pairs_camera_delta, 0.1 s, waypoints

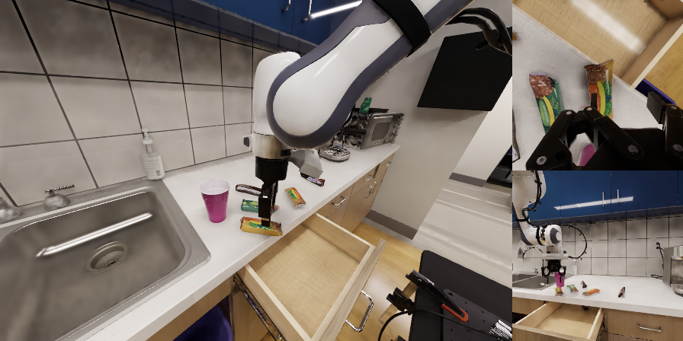R 32 116 424, -2 92 40, -24 39 -89, 66. Camera 553, 3 -91 -42

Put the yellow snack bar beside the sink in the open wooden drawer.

position x=-9 y=-1 z=+20 rotation rx=+0.8 ry=-0.6 rz=-0.1 grip=-1
